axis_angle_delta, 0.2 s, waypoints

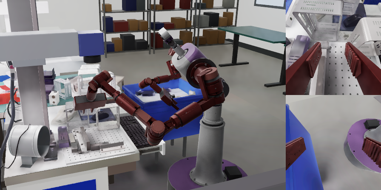R 159 -411 -83, -73 2 -69, 7 100 -4, 92. L 774 201 157, 18 -68 -71, -96 -27 1, 37. Base. Camera 617 1846 841, -8 -94 -34, -100 9 0

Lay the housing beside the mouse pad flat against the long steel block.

right position: 0.0 0.0 0.0
left position: 0.0 0.0 0.0; rotation: -0.11 0.43 0.90 0.1; gripper: 3.6
base: 1.0 -0.2 0.0
